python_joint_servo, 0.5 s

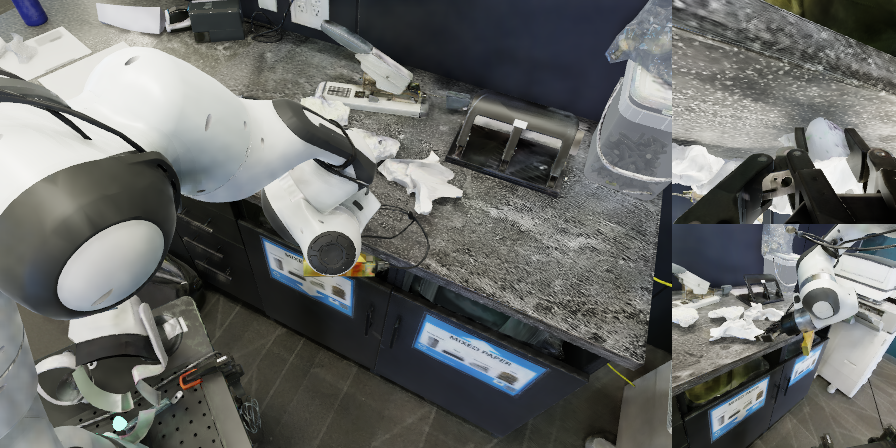R joints 13 20 11 -128 110 154 -144, 544 301 29, 36 68 -64, -89 46 -1, 32. Camera 281 -221 758, 27 53 -81, 89 -46 0
arm.servo_j([0.222, 0.356, 0.198, -2.227, 1.921, 2.679, -2.509])
arm.gripper.move(0.032)

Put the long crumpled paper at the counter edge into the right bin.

arm.servo_j([0.217, 0.240, 0.204, -2.299, 1.829, 2.674, -2.385])
arm.gripper.move(0.000)
